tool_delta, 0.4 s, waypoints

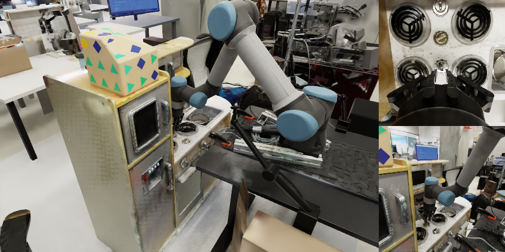R -81 749 1128, -11 99 7, 57 0 82, 25. Camera 869, 0 54 84, 100 0 0

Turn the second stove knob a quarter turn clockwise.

R512501519500485497505
